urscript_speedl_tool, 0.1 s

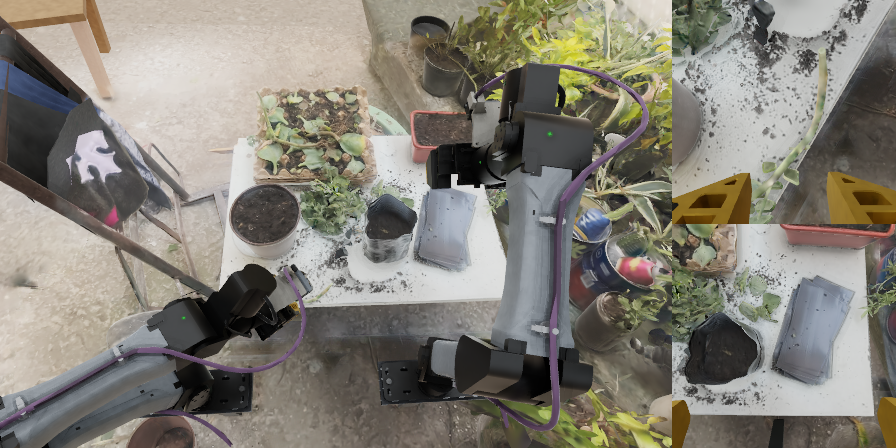R 222 531 395, -4 87 49, 100 1 6, 93. L -91 746 255, 45 74 50, 56 19 -80, 35. Camera 850, 1 87 49, 100 -1 0

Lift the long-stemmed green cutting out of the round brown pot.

speedl(in_tool([0.000, 0.000, 0.000, 0.00, 0.00, 0.00]), a=5) # right
rq_move(0) # right
speedl(in_tool([-0.004, 0.011, 0.030, -0.04, 0.01, 0.03]), a=5) # left
rq_move(162) # left
